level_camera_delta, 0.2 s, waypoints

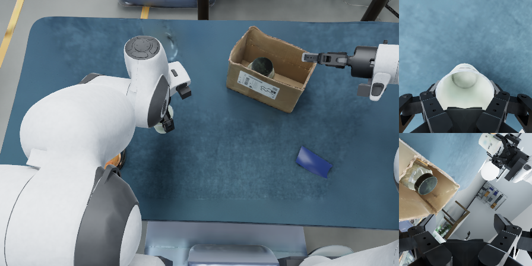R 271 778 516, -88 33 33, -46 -75 -47, 85. L -118 914 413, 0 100 -1, 48 -1 -88, 66. Camera 1041, -1 93 37, 100 1 0

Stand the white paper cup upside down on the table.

R473498487492505510500 L514474503514499476499
